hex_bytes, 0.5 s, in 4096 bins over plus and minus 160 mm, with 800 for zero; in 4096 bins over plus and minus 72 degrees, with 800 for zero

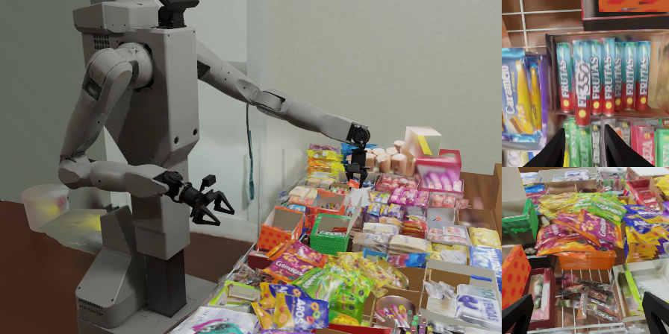R -84 706 1476, 84 35 -42, -45 3 -89, 90. L 417 787 1907, -9 97 -24, -93 1 37, 32. Base. Camera 933, 0 34 94, 100 0 0

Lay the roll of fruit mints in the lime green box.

80080080080080080001B7CB7F897A7E57FE82AA3B800800800
